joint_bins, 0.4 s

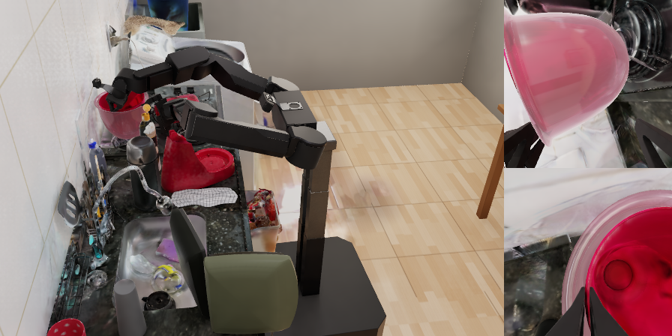R joints -112 13 116 -49 -107 -51 73, 779 -214 329, 38 -28 -88, -35 -92 15, 5. L joints 107 4 -107 81 32 -6 -45, 646 -208 291, 77 -49 -39, -27 30 -91, 99. Torso joints 100. Base. Camera 547 1698 1317, -14 -81 -56, -99 16 0

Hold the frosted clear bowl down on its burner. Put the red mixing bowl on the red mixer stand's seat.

124 125 130 139 127 147 141 0 127 128 129 128 125 125 127 253 128 128 128 128
